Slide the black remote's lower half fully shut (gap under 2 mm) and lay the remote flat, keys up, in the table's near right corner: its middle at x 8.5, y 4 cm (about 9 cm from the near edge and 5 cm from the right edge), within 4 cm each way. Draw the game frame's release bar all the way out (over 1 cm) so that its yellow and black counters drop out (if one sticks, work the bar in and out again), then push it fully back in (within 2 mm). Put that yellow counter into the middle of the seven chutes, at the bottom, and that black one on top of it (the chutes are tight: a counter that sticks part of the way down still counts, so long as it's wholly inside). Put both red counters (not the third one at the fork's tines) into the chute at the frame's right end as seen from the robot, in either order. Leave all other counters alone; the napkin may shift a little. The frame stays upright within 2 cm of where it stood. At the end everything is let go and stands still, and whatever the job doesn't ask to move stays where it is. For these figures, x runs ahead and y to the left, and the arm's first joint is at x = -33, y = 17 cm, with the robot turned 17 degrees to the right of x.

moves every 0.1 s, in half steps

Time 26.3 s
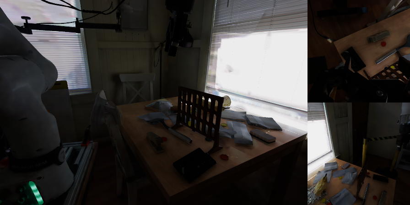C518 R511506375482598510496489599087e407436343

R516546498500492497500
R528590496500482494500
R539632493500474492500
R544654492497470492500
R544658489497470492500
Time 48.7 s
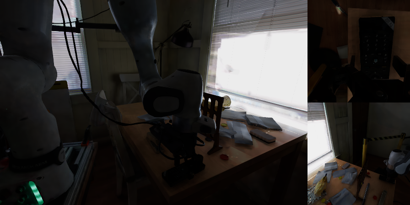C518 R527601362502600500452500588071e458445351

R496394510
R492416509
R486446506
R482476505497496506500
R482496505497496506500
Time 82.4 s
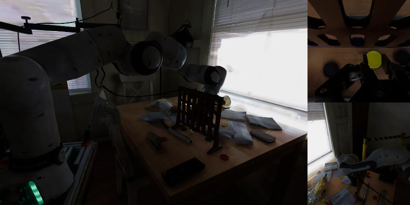C518 R553598436460588473445501583031e484506392

R530356526516502480490
R522352515518500475490
R519352512520500470490
R517348508524498463490
R510336501527498457490
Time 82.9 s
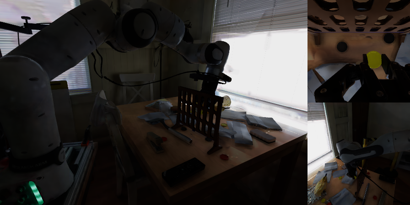C518 R563575441477596485446500584031e479484389

R501346493529498455490
R494360486530498454490
R488384481531498455490
R485400478531498455490
R482414478530498454490
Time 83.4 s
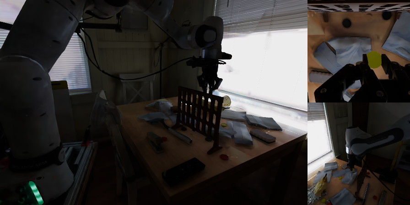C518 R569555442506600503447500585031e466460380

R482418478531498452490
R480424478531498452490
R477426475531498452490
R474428472530498451490
R472432471531498450490
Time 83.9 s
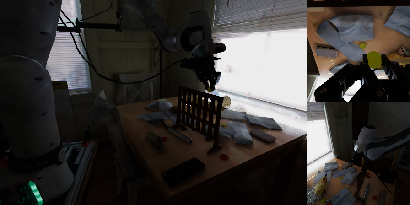C518 R571546442535592521447500585031e454448371

R469436468531498450490
R467440468530500451490
R461442463530498451490
R458442460530498451490
R444446452526498461490
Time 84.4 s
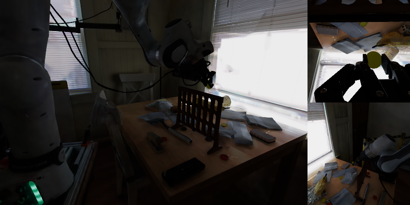C518 R568541439559572537448500585031e449443365

R433450440520498470490
R446452446512498478490
R445452451508498486490
R448454459505498491490
R449456463504498493490
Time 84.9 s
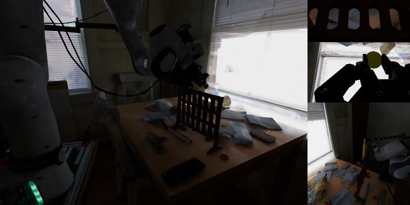C518 R559540432564564542445500584031e446441359

R462458467504500493490
R467460468504502496490
R470462474504502496490
R472462474506502494490
R474462475504500493490
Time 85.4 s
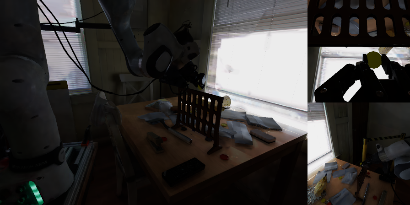C518 R555540429564565542445500583031e442439357

R475462474504500493490
R477464475504502496490
R478462474506502494490
R482462478506502494490
R488462481504502493490
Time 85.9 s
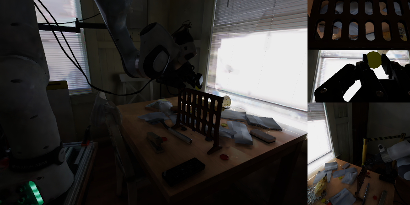C518 R551540427563565543444500583031e440438355

R492462482504502493490
R495462485504502493490
R497462486504502493490
R497462486504502493490
R497468486503502494490
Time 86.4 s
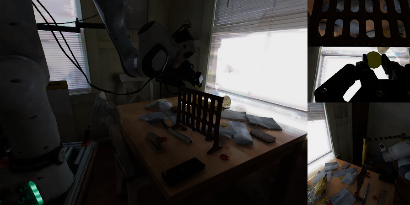C518 R551537427565563544444500583031e438438354

R497478489
R498490493
hold
R501504499
R504504501
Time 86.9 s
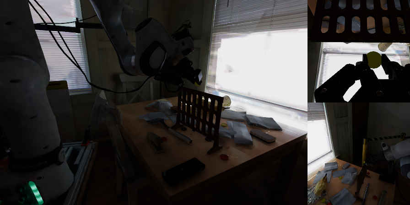C518 R550535425566562544445500583031e436437353

R504504501
R504502501
R504502501
R504502501
R504502501
R503502503
R503502503
R504510504499500501490
R504516507
R506520508497498503490
R505520513
R506520514497498503490
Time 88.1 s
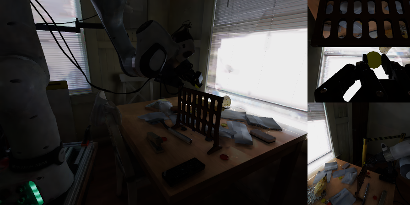C518 R550538424565563542446500584031e437437354

R506520514
R506514514
R505508515
R503502514
R503498514
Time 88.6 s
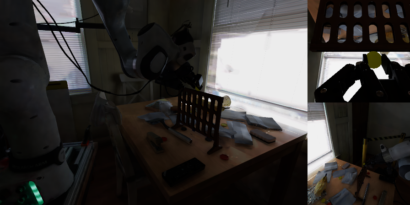C518 R551540425564564542446500584031e439438355

R502498513
R502498513
R503498511
R502500507
R502500504
hold
